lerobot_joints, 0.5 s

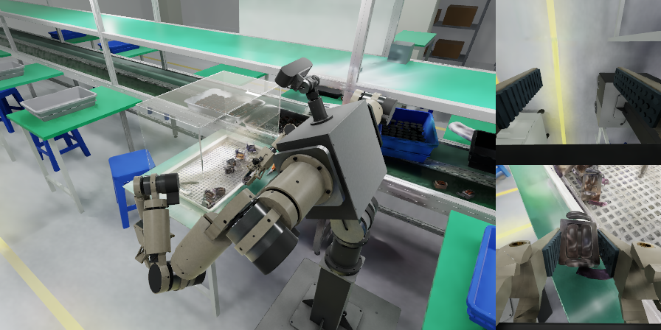R joints -59 104 95 -112 28 94 -62, 411 -106 62, 33 63 -70, 89 -46 0, 34. L joints -148 -72 118 -118 -39 133 -47, 371 455 91, -2 1 -100, 1 -100 -1, 75. Camera -255 806 923, 48 -67 -56, -81 -59 0
{"right_j1.pos": -58.5, "right_j2.pos": 103.7, "right_j3.pos": 94.6, "right_j4.pos": -112.2, "right_j5.pos": 28.1, "right_j6.pos": 94.5, "right_j7.pos": -61.8, "right_grip.pos": 46, "left_j1.pos": -147.7, "left_j2.pos": -72.4, "left_j3.pos": 117.6, "left_j4.pos": -118.2, "left_j5.pos": -39.0, "left_j6.pos": 133.0, "left_j7.pos": -47.1, "left_grip.pos": 100}

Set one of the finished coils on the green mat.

{"right_j1.pos": -65.3, "right_j2.pos": 105.9, "right_j3.pos": 100.7, "right_j4.pos": -117.1, "right_j5.pos": 28.7, "right_j6.pos": 96.6, "right_j7.pos": -69.0, "right_grip.pos": 0, "left_j1.pos": -147.7, "left_j2.pos": -72.4, "left_j3.pos": 117.6, "left_j4.pos": -118.2, "left_j5.pos": -39.0, "left_j6.pos": 133.0, "left_j7.pos": -47.1, "left_grip.pos": 100}
